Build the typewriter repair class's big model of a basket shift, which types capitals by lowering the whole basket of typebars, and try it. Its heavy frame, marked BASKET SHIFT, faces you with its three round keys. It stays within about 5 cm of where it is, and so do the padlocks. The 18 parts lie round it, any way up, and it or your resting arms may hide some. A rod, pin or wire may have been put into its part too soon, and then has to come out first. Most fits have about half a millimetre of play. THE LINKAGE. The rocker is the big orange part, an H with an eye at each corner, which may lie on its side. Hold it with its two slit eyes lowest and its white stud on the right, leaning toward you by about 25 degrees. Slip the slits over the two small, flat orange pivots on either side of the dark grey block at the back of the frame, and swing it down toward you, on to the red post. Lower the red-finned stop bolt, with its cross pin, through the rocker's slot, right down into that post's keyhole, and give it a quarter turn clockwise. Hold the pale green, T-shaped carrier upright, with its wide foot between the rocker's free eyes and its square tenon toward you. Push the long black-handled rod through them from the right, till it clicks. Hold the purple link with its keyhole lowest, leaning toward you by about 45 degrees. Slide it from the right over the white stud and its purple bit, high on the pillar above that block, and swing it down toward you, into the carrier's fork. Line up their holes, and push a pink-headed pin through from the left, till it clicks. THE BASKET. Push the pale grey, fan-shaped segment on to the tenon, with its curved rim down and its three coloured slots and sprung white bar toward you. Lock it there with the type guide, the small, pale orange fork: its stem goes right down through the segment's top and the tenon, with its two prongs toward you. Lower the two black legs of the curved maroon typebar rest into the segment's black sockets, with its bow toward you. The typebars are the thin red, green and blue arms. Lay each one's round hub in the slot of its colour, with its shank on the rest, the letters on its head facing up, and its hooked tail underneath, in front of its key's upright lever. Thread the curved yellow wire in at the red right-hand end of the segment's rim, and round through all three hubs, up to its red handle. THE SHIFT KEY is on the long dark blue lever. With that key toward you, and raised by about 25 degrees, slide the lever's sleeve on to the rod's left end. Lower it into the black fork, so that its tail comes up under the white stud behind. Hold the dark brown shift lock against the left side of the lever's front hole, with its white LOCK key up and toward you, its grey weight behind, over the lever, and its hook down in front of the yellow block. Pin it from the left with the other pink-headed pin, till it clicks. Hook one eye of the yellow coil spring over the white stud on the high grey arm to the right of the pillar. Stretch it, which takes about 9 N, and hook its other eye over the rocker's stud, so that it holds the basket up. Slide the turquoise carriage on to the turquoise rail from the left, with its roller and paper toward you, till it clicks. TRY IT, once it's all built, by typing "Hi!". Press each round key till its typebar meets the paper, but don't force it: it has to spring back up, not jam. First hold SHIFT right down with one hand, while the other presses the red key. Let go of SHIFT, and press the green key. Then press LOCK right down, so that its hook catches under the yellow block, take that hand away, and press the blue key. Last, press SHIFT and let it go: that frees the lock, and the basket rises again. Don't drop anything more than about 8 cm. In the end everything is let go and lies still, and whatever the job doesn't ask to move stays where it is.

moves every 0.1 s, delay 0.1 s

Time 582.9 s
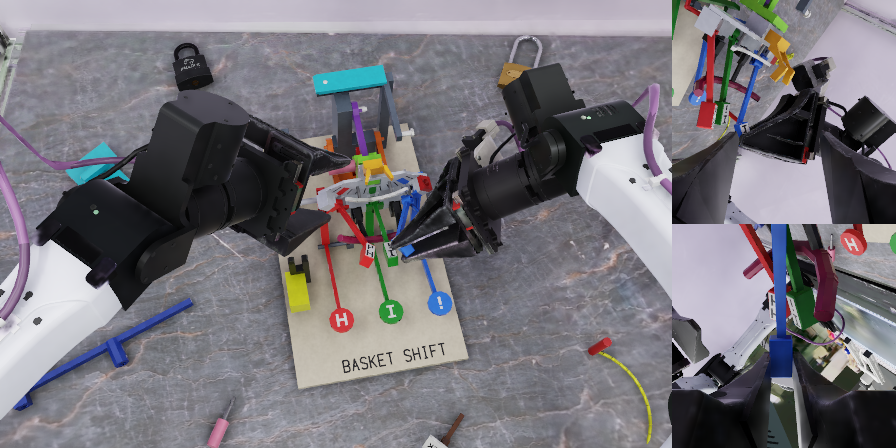C565 R513668319419558490554567450014 L493651330550566557531426559060

hold
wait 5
R500500500501499501490
R501501500502498500490
R502502501503497500490
R502502501503497500490
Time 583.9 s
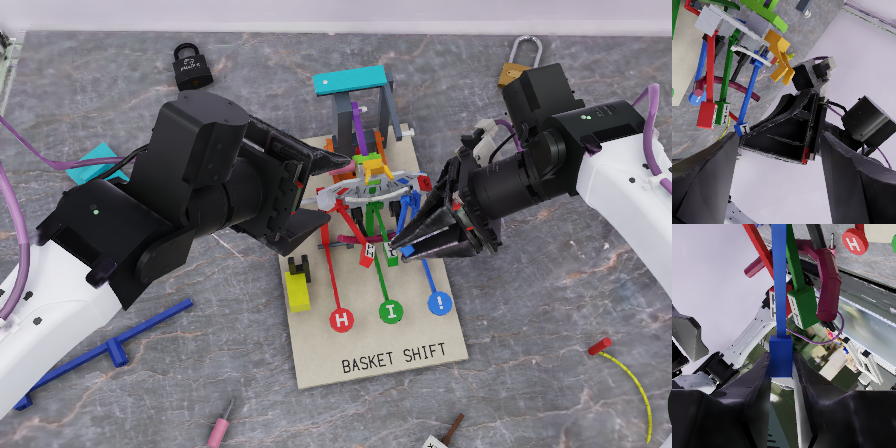C565 R513668319419557490554569452014 L493651330550566557531426559060

R502501502503498500490
R502499502503498500490
R501499502503499500490
R501499503503499500490
R501499502
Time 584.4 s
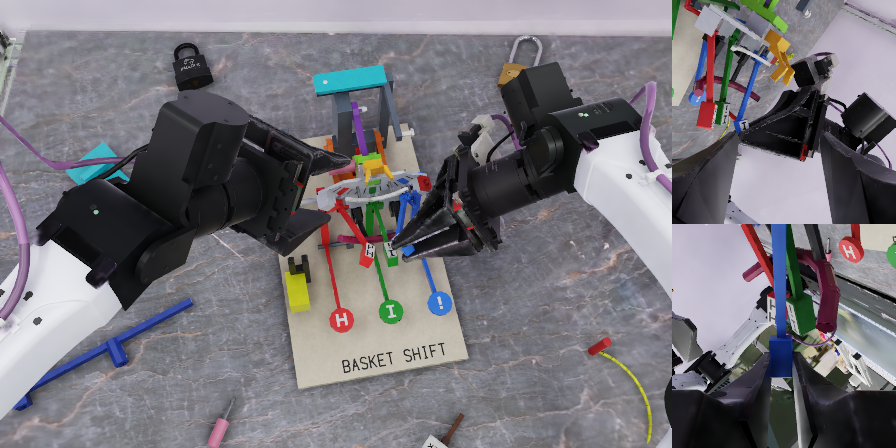C565 R513669319419557489555570455014 L493651330550566557531426559060

R501499501
R501499501
R501499501
R501499501
hold
hold
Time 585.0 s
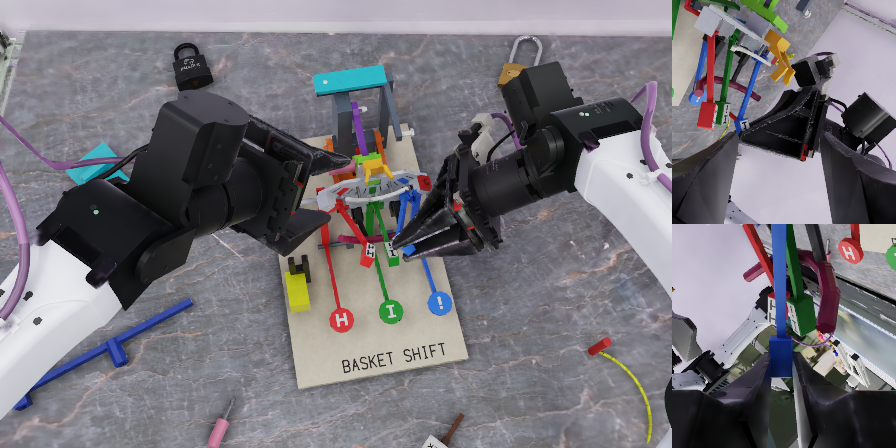C565 R513669320419557490555571456014 L493651330550566557531426559060

hold
hold
hold
hold
R501500500
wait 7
R500501501
hold
R500501502
R500501502
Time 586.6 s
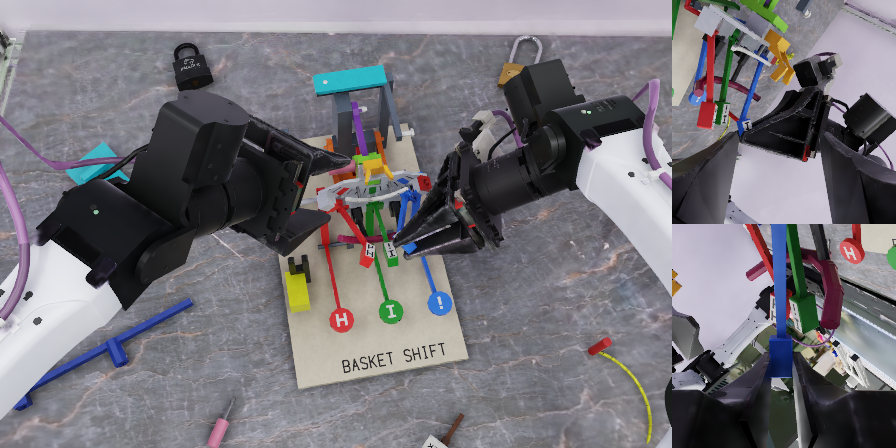C565 R513668320419557490555571457014 L493651330550566557531426559060

R501502502501499500490
R502503503502498500490
R502503503503497500490
R502503503503497500490
R502503502503497500490
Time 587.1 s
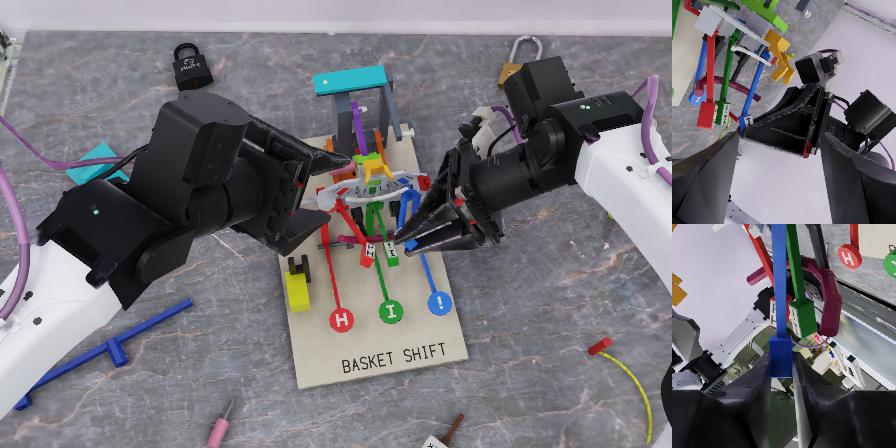C565 R514669321419557490556572459014 L493651330550566557531426559060

R502503501504497500490
R501503501503497500490
R501502500
hold
hold
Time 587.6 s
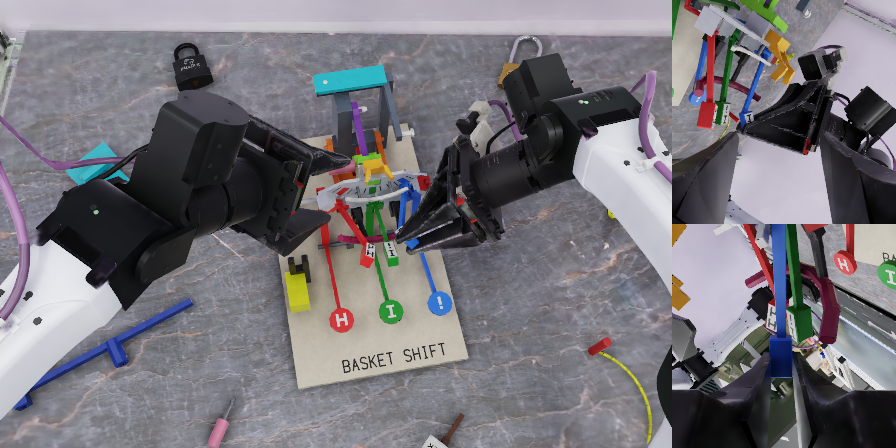C565 R514670322419558489557574463014 L493651330550566557531426559060

hold
hold
hold
R501502500
R502503501
R502504501
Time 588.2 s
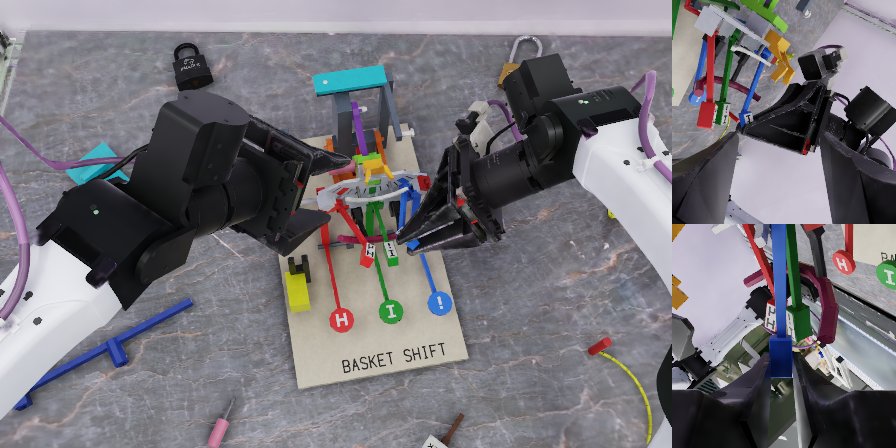C565 R514670322419558489557574464014 L493651330550566557531426559060

R502505501
R502505500
R502506500
R503506500
R503507500
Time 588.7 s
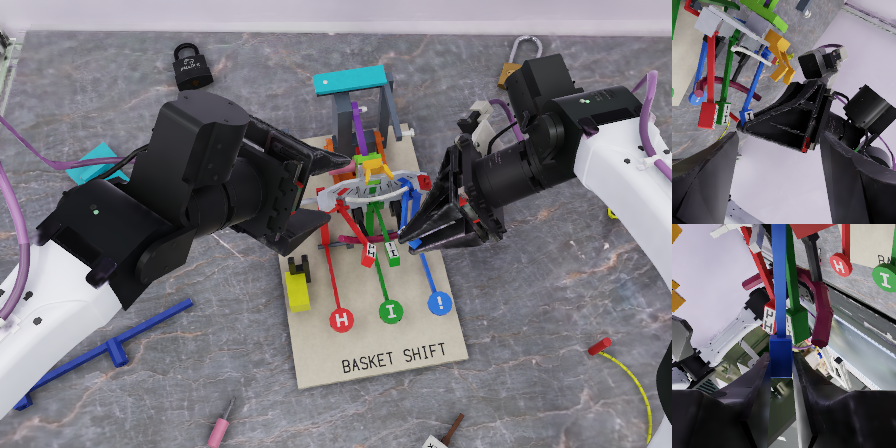C565 R515671322419558489557574464014 L493651330550566557531426559060

R503507500
R503507499
R503508499
R503509499
R504509499
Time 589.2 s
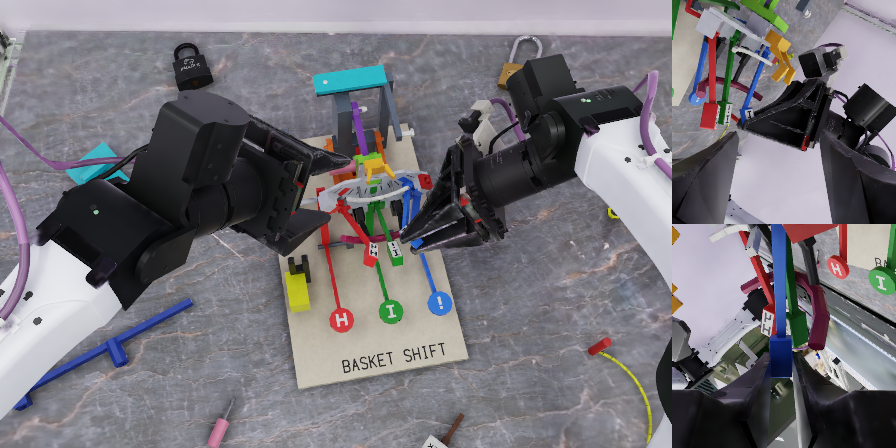C565 R515671323419558489557574465014 L493651330550566557531426559060

R504509499
R503509498497501500490
R503509498497501500490
R503508498497502499490
R503508498497501499490
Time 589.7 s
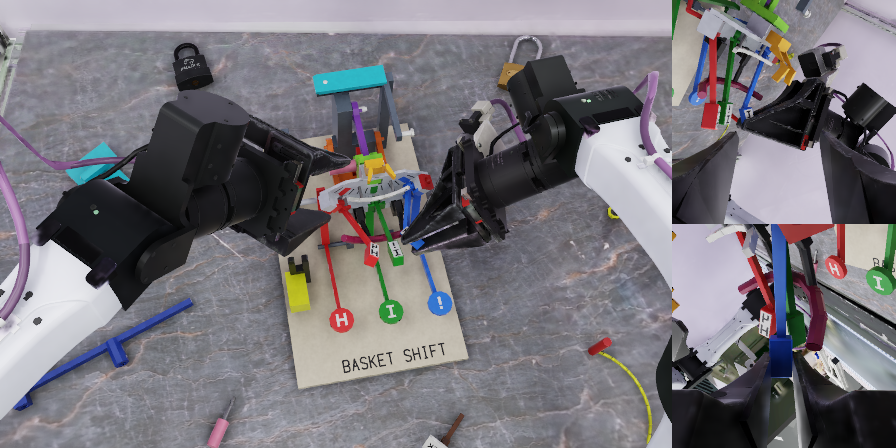C565 R516672322419558489557574465014 L493651330550566557531426559060

R502506499
R500503500
hold
hold
hold
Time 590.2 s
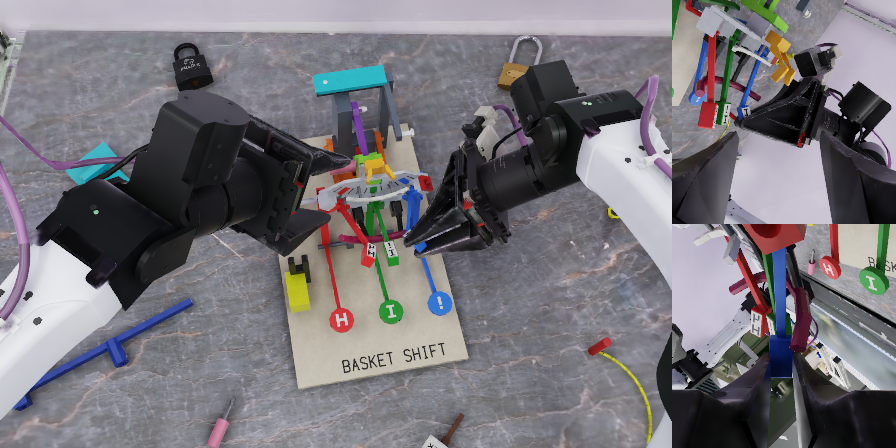C565 R517673322419558489557573463014 L493651330550566557531426559060

hold
R498501499499500500516
R498500498499500500516
R498500498499500500515
R497498499
R497497500
R497497500
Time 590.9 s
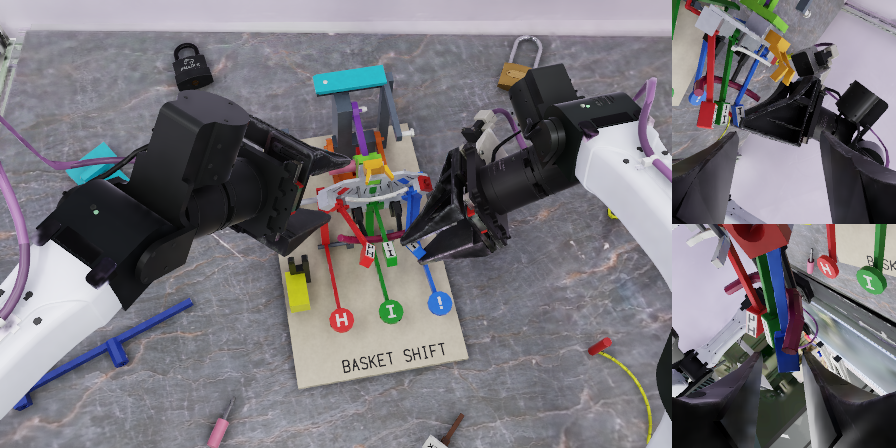C565 R517674322419558488557573462029 L493651330550566557531426559060

R498497500
R498497500
R498497500
R498498500
R499498501
R500498501
R500498500
R500498500
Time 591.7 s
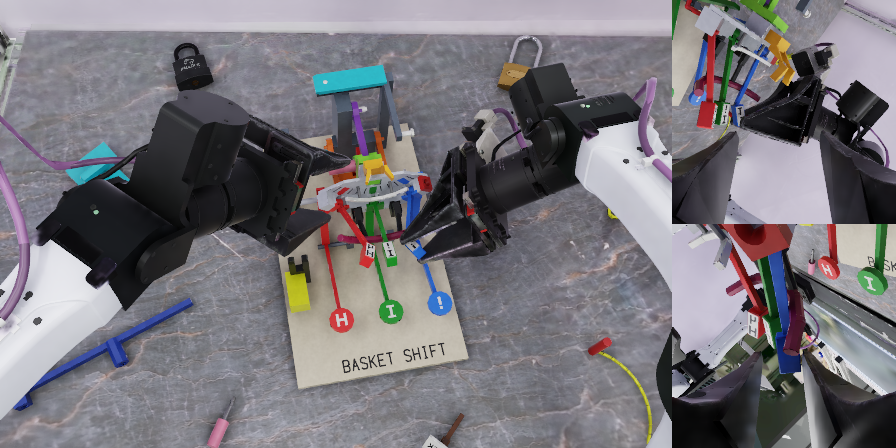C565 R517674322419558488557573462029 L493651330550566557531426559060

R500498500
R500498500
R500498500
R500498500
R500498500
R500498500
R500498500
R500498500
R500498500
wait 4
R506494502 L503497509501507496500
R512491503 L506494519501514493500
R522487500502499499500 L511491527502520489500
R530487495501497498500 L513487532504524487500
R533497480500491494513 L517482527506526486500
R532507467500486490513 L519477521507528485500
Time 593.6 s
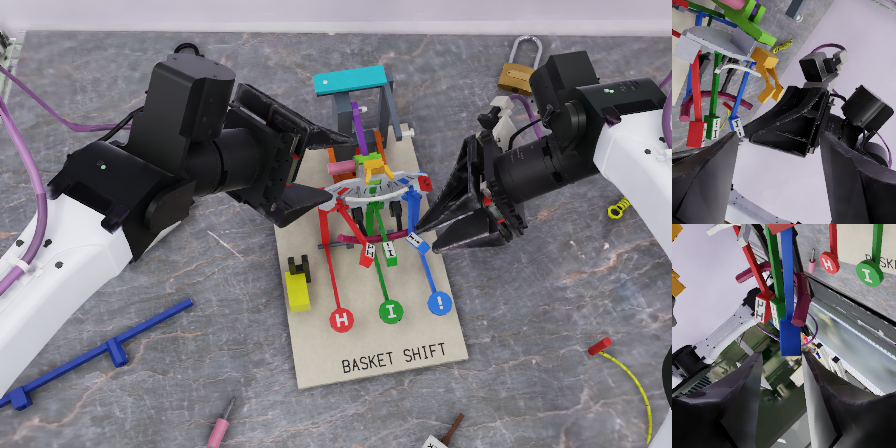C565 R523669323419558490558574465033 L495653340563562546534424556060

R524512465499485490510 L516477514507523487500
R526516463499483488500 L514478514506523486500
R529518461500480486500 L512480516506524486500
R533521459500477484500 L513479521506527485500
R536522458500475483500 L511482523505528485500
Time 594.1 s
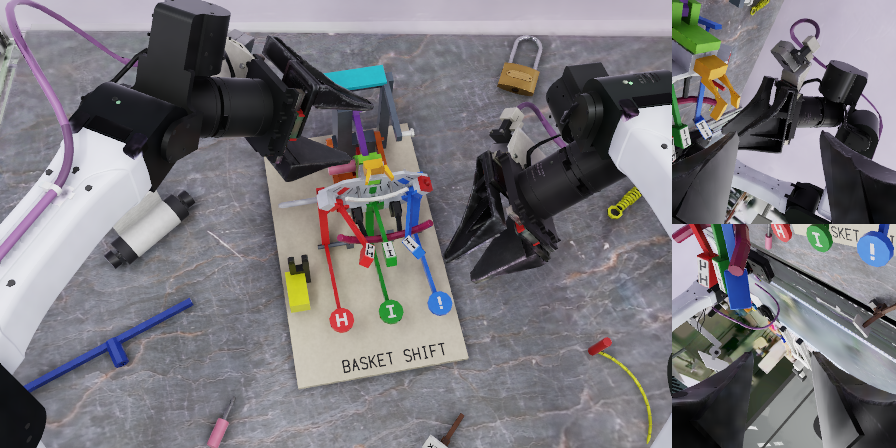C565 R531673314430568478572566479042 L501648349582549531534416543060

R538522460500474482500 L510485519503529485500
R539522461500474482500 L509485515502529485500
R540521466500474482500 L504488504501523488500
R540520467500474482500 L499492494499515492500
R540519471499474482500 L495494486497509496500
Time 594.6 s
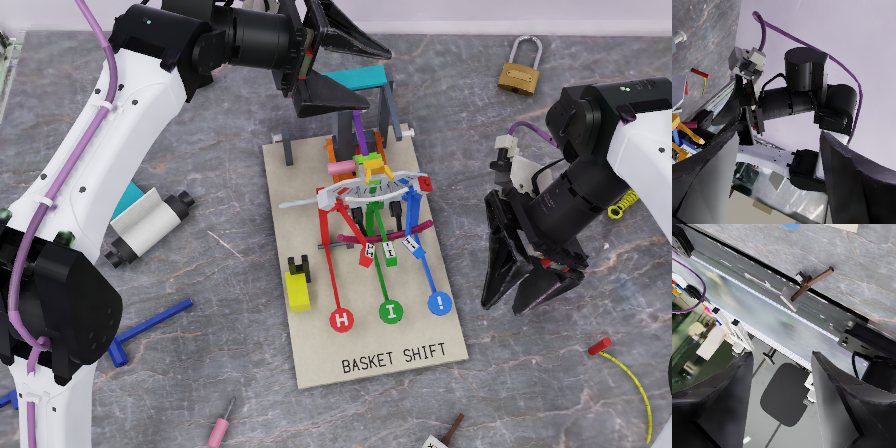C565 R543680306452581466585552502042 L506646359593536510532410530060

R541518474499473481500 L494490489498506497500
R541518478499473481500 L494491492499505497500
R542518481499473481500 L495490494500504497500
R542518484498473481500 L496493496500503497500
R543518488499473481500 L497497498
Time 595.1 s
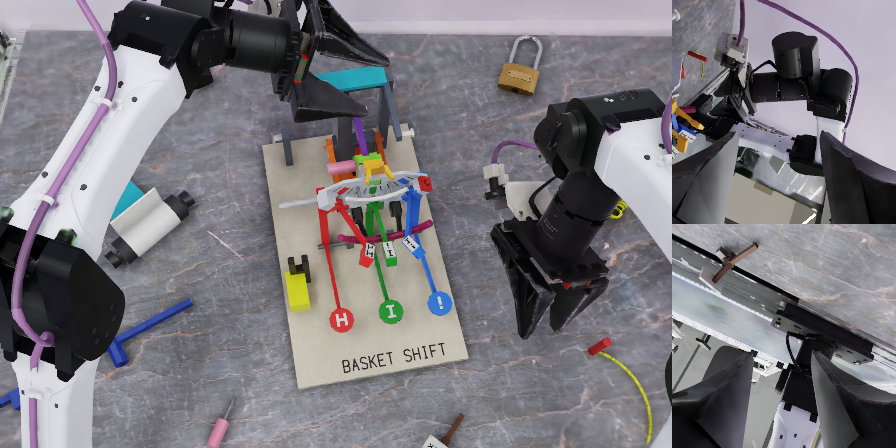C565 R554686301479589459590534528042 L505644357594534505531410529060

R543518494499473481500 L498498499
R543519498499473481500
R542519503500474481500
R539519505499476483500
R533517504498479485500
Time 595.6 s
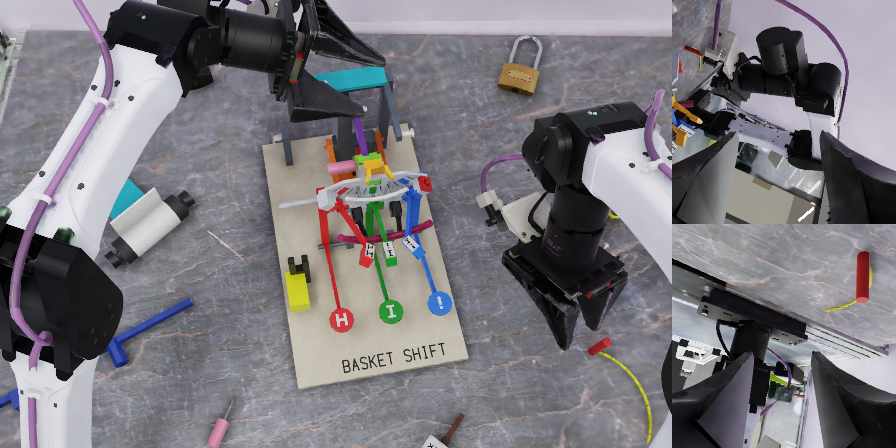C565 R566691303506592462583516553042 L505643356594533504530409529060

R528515505497482487500
R523514504496485488500
R520513503495487489500
R518511501495489490500
R517510500494490491500
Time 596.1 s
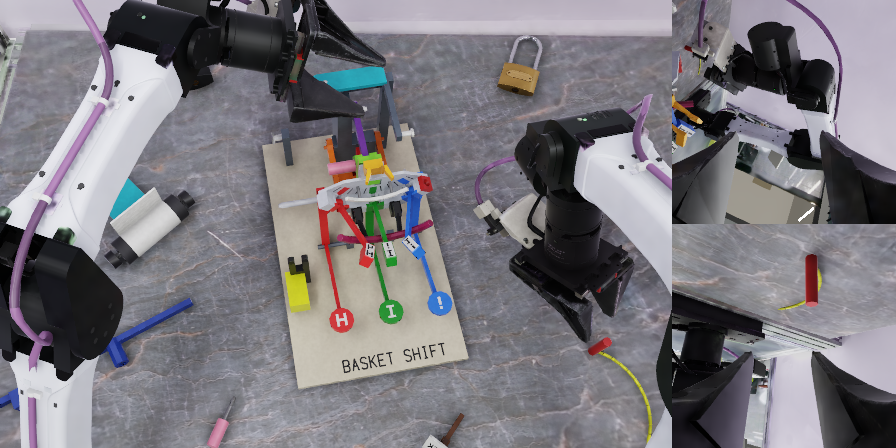C565 R572694307519592466577507564042 L505643356594533504530409529060

R516509499494491492500
R515510499494491492500
R514509499494492492500
R513508497494493493500
R511507495494494494500
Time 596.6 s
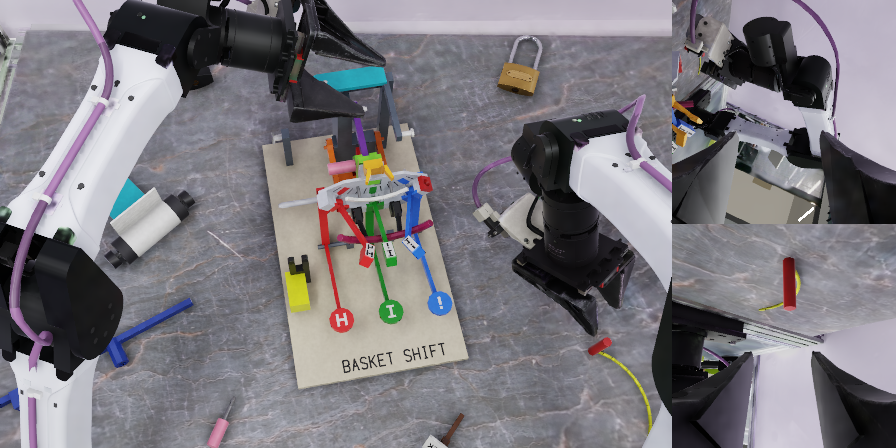C565 R574696309525591468573504568042 L505643356594533504530409529060

R509506494494495495500
R508505492493496495500
R508505492493496495500
R508505491493496495500
R507505492494497496500
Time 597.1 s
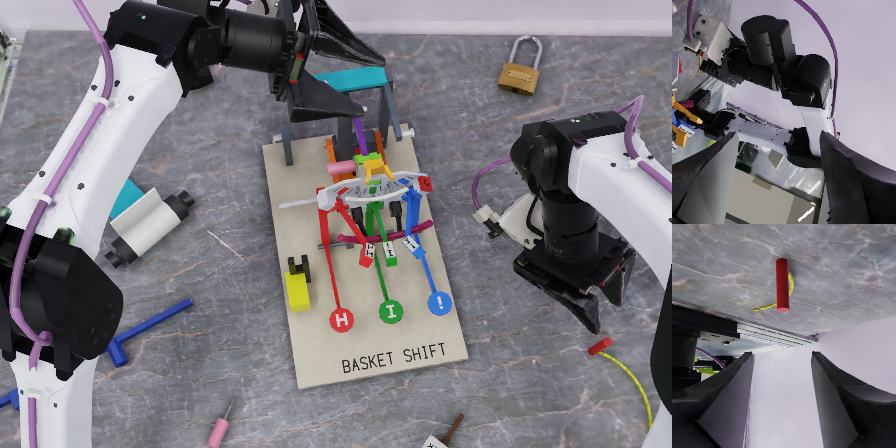C565 R576696309528591468571503570042 L505643356594533504530409529060

R504502494495498497500
R502499497498499498500
R501498498
R500498498
R500498498
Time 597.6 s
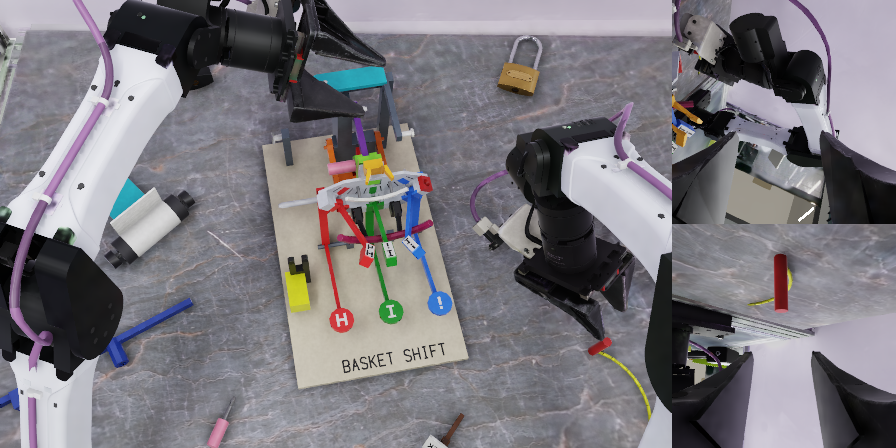C565 R577698308531589466570503571042 L505643356594533504530409529060

R500498498
R500498498
R500499499
hold
hold
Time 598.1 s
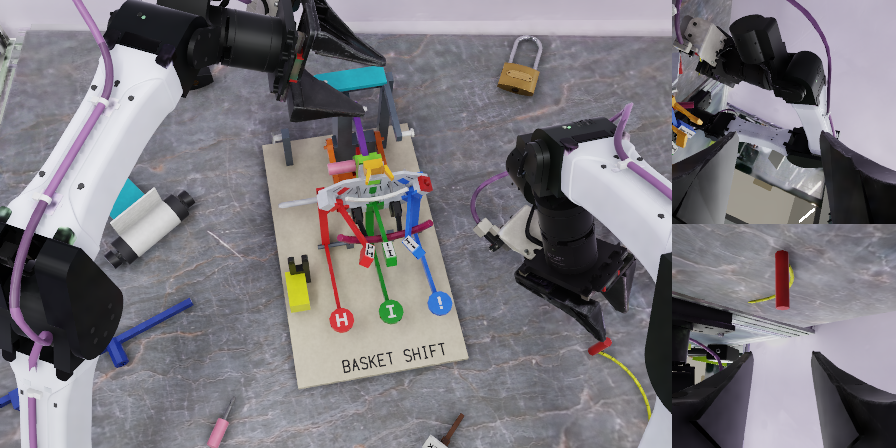C565 R577697307531588465570504571042 L505643357594533505530409529060

R500502499
R502505499
R502506499500501501500
R502508500
R502510502
R501512502
R501514503502501502500
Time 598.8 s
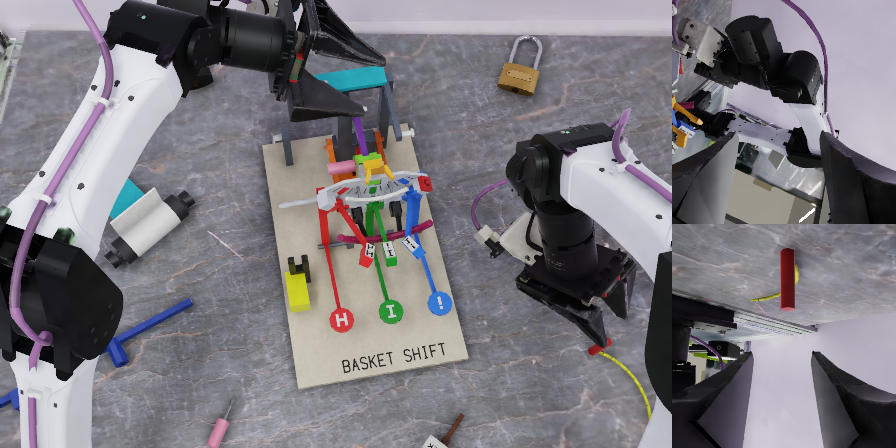C565 R577699305532587462570505571042 L505643357594533505530409529060

R502514505503501502500
R502514505503501502500
R502515505503501502500
R502515504502501502500
R502515505502501502500
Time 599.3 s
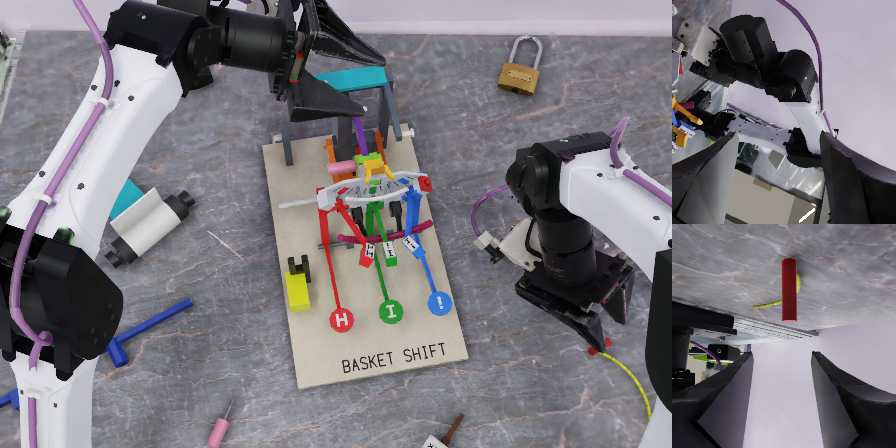C565 R578701305531587463570505571042 L505643357594533505530409529060

R503515505502501502500
R503516504502501502500
R503515504502501502500
R503515503
R503516503
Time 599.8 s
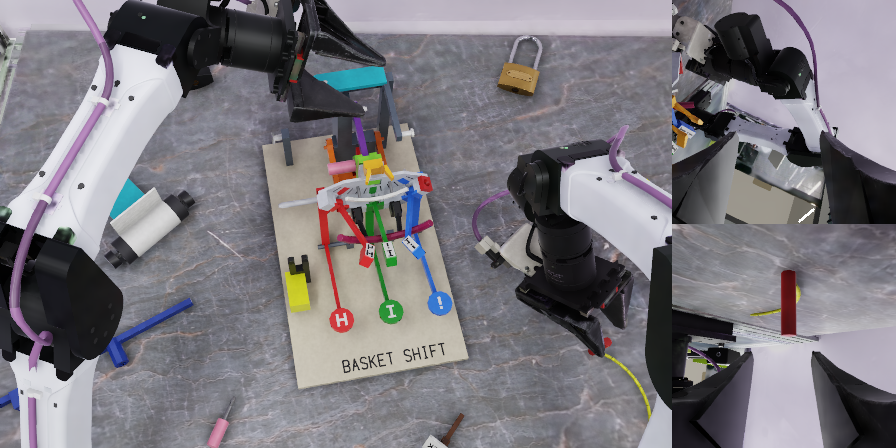C565 R578704304531588463570505571042 L505643357594533505530409529060

R503514503
R503514504
R503514504
R503513504
R504514503
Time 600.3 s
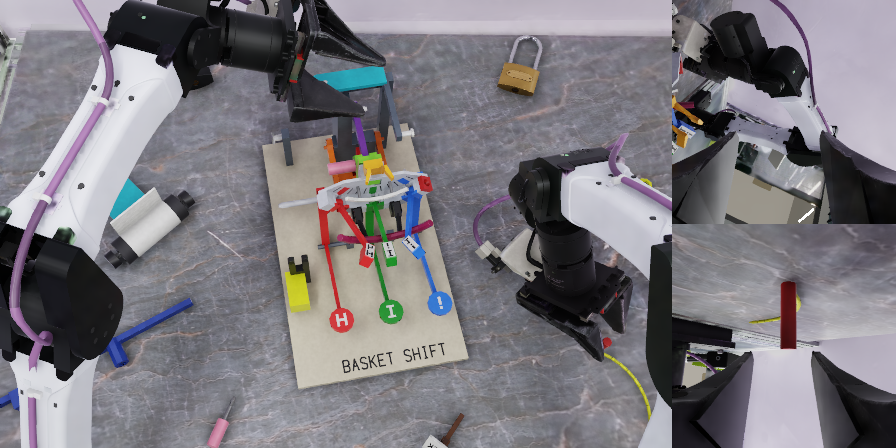C565 R579707303531588463570506571042 L505643357594533505530409529060

R504514503
R504513503
R503511504
R502509505
R502508505
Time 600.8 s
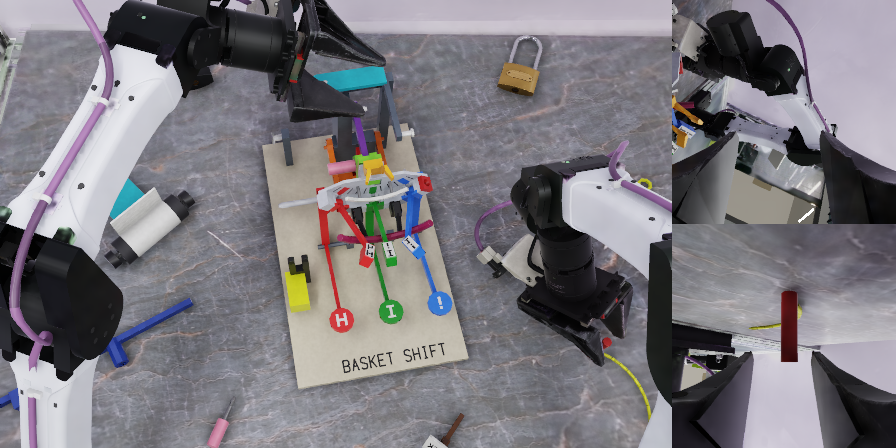C565 R580709303530588463570506571042 L505643357594533505530409529060

R502507505
R502506504
R501504503
R500502502
hold
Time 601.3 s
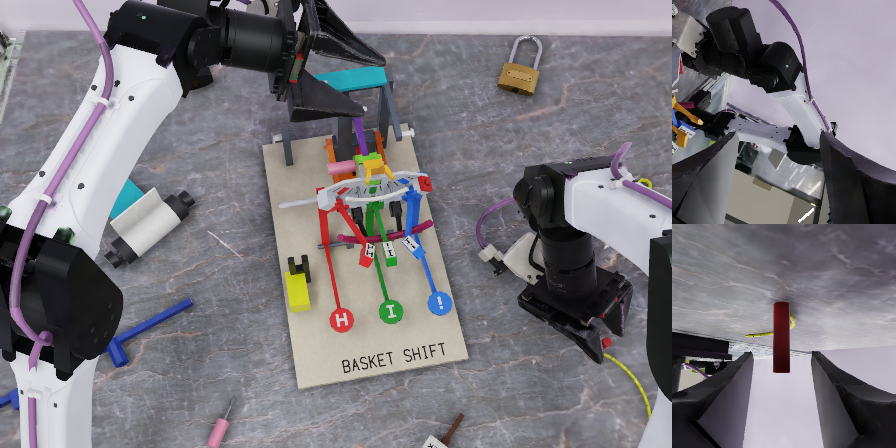C565 R580711304529589464571505571042 L505643357594533505530409529060

hold
hold
R500499499500500500460
R500499499500500500460
R500490499500500500472
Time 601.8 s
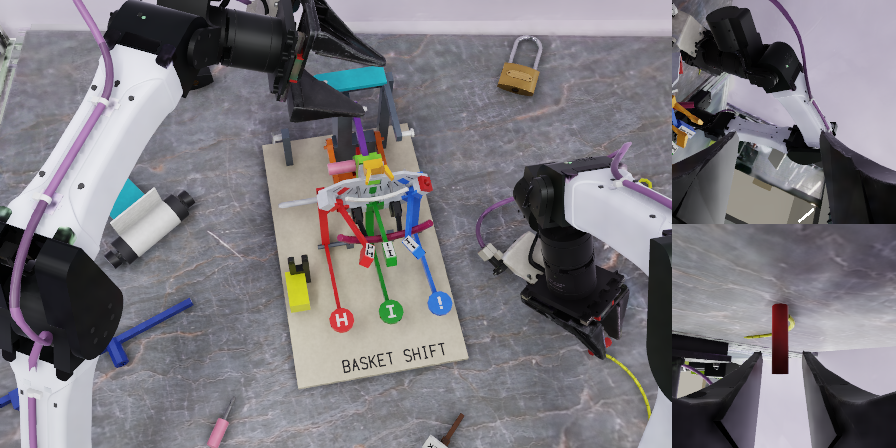C565 R580711304529589464571505571011 L505643357594533505530409529060

R500481500500500500491
R500473499500500500491
R500465500500500500491
R499468502
R499474502
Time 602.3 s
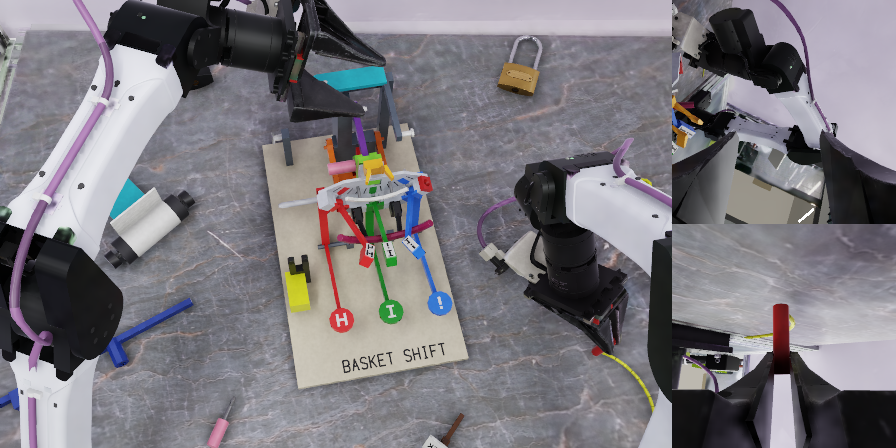C565 R580706304530588463571506571011 L505643357594533505530409529060

R500481500
R500485499
R499486501
R499488502
R499491502
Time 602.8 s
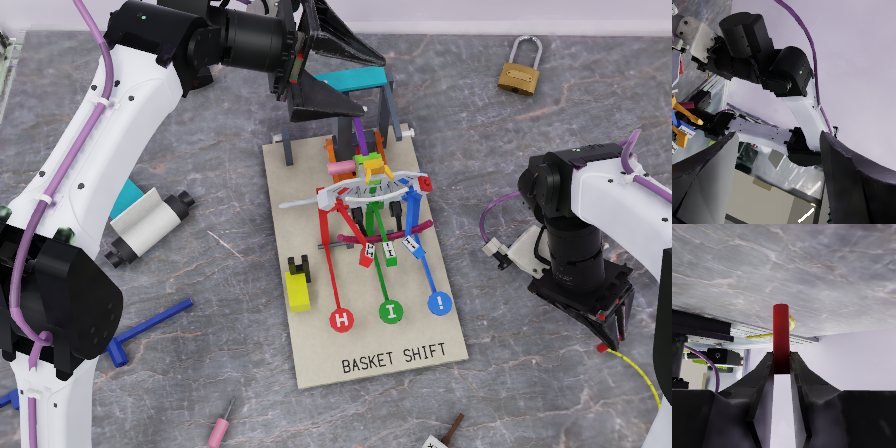C565 R580703304530588463570506571011 L505643357594533505530409529060

R499496501
R500500499
hold
R499502501
R499502501
R500502501
R500502501
R499502501
R499502501
R500502501
R500502501
R500502501
R499502501
R500502501
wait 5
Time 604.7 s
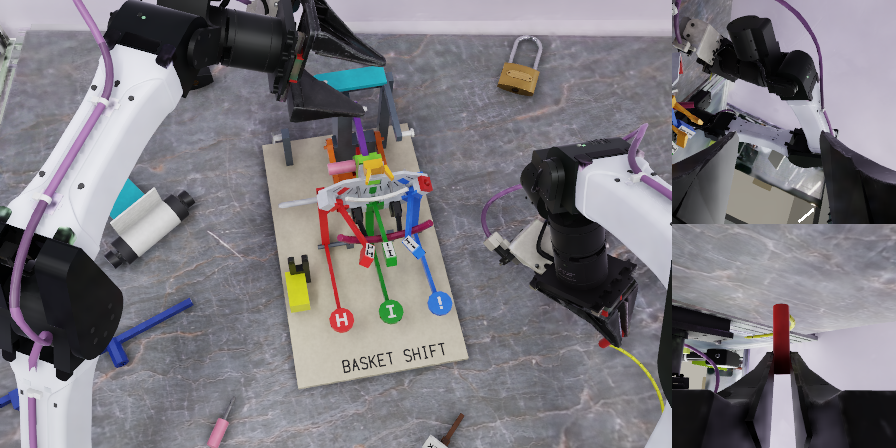C565 R580701304529589464570505571011 L505643357594533505530409529060

hold
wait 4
R500490504508500501490
R501480509517500502490
R496470515525499502490
R492462517530499503490
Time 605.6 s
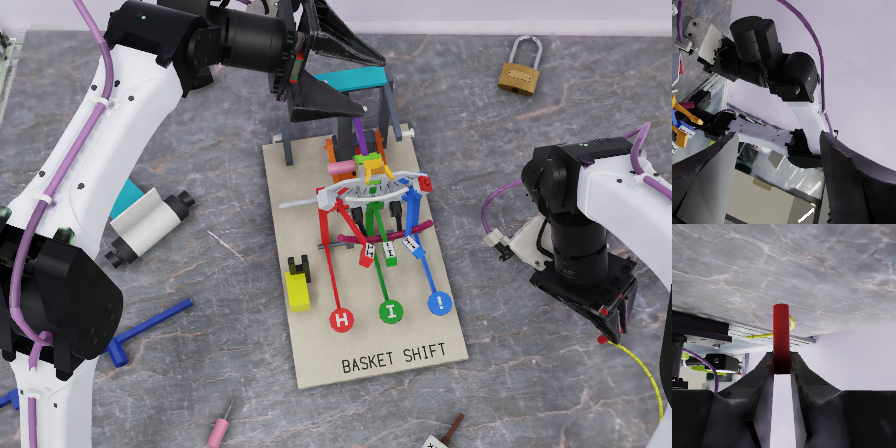C565 R580699306528592473570499571011 L505643357594533505530409529060

R488462517530499502490
R485466516528500501490
R481468516528500501490
R479467518529501501490
R477465519531502501490
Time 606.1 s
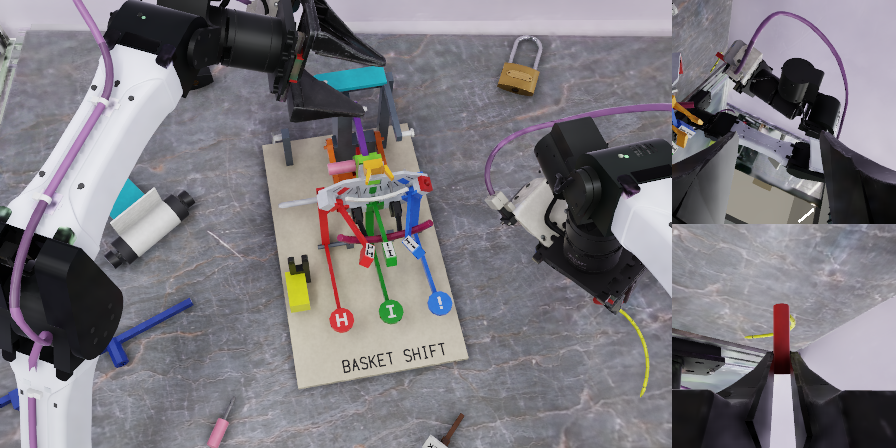C565 R574685312524597506569479569011 L505643357594533505530409529060

R475463521532502502490
R472462522533503502490
R469460524534503503490
R466457526535504504490
R463455528536505504490
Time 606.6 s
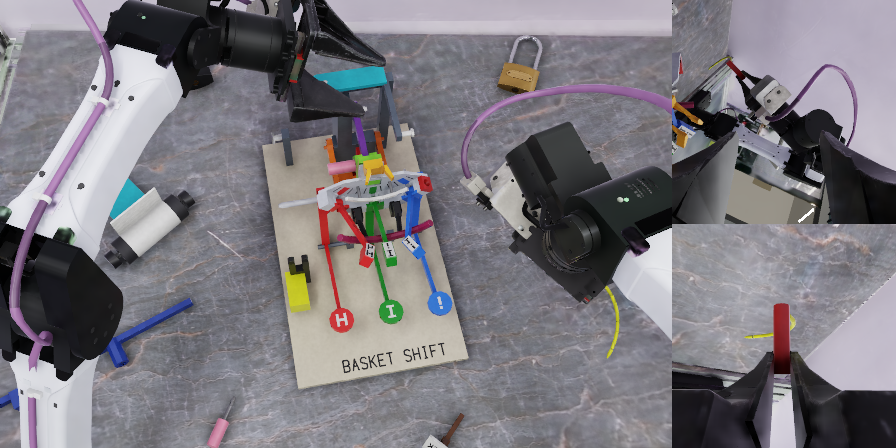C565 R563674316522591536568460562011 L505643357594533505530409529060

R460452529537505505490
R458451529537506506490
R456450528538506507490
R454448528538506508490
R451447528538506508490
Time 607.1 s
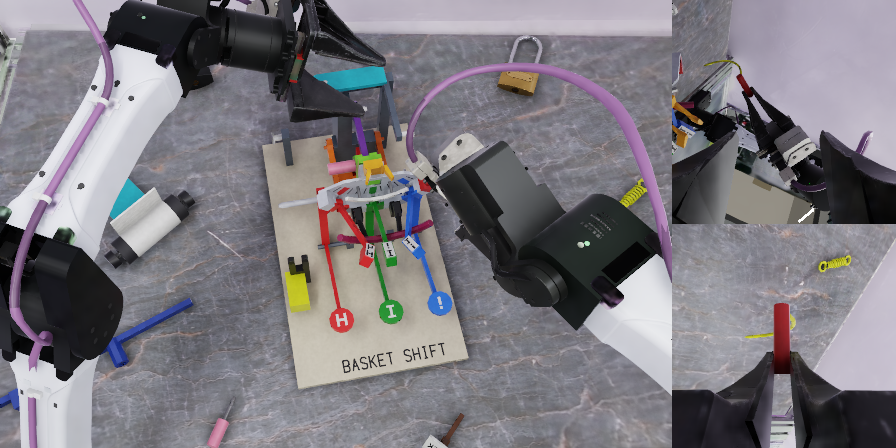C565 R546662322518574564568443547011 L505643357594533505530409529060

R449447528538507508490
R451452527535507508490
R455456524532507508490
R468462519527507508490
R472463516524507508490
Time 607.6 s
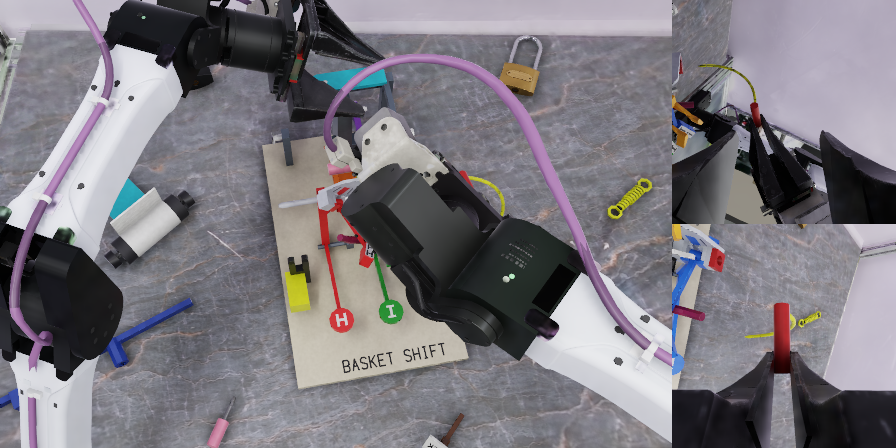C565 R527651328515552584569433529011 L505643357594533505530409529060

R475465513522506508490
R478468511519505508490
R480474510516505508490
R483478510514504507490
R486483511512504506490
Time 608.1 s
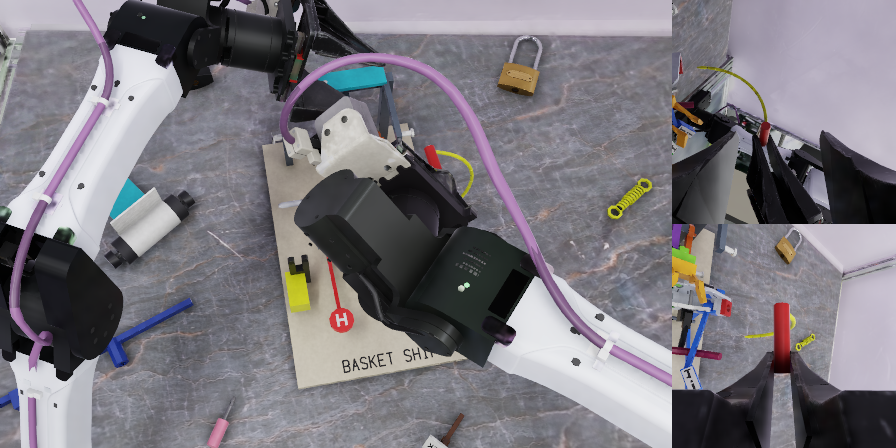C565 R520646331516540590571432518011 L505643357594533505530409529060

R489488511510504505490
R492490509508504505490
R493490508508503505490
R493490507508503505490
R494488506508503505490
